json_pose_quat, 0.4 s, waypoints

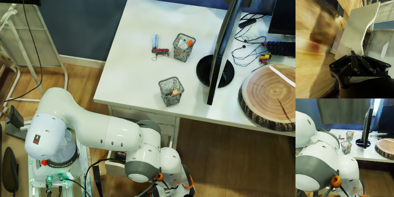R 360 5 -288, -6 79 -62, -13 61 79, 0. Camera 183 -659 1476, 12 55 -83, 98 -21 0
{"arm": {"position": [0.360, 0.005, -0.288], "rotation": [0.002, -0.070, 0.896, 0.439], "gripper": 0.000}}

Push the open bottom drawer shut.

{"arm": {"position": [0.362, 0.006, -0.285], "rotation": [0.002, -0.070, 0.897, 0.436]}}
